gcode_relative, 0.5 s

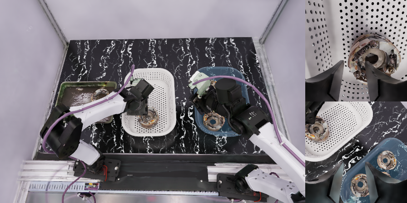R 250 -77 265, 59 64 -49, 80 -55 24, 41. L 253 157 79, 44 3 -90, 12 -99 2, 41. Camera -161 -2 973, 47 10 -88, 13 -99 -4

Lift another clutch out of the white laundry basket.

T1 G91 G1 X0.0 Y0.0 Z0.0 A0.0 B0.0 C0.0 S40.6
T2 G91 G1 X0.2 Y-0.1 Z-2.5 A0.0 B0.0 C0.0 S41.3
